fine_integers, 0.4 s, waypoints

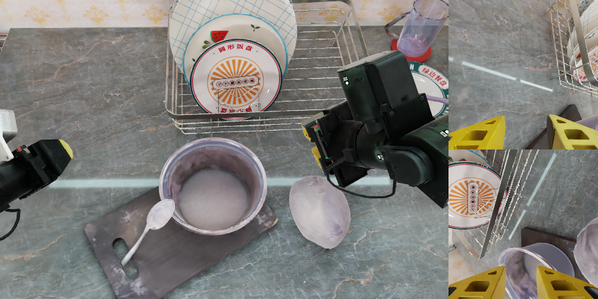R 322 -128 194, 55 29 -78, -68 -39 -62, 21. L 341 281 126, 76 -39 -51, 3 -77 64, 30. Camera -9 5 707, 52 0 -85, 0 -100 0
32240,-12817,19354,-21880,12690,-4676,2068,34084,28109,12570,22664,4163,10373,3033

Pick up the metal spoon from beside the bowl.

29072,-9569,19077,-23398,13164,-4427,2140,33657,27265,14528,21727,3940,9628,3029
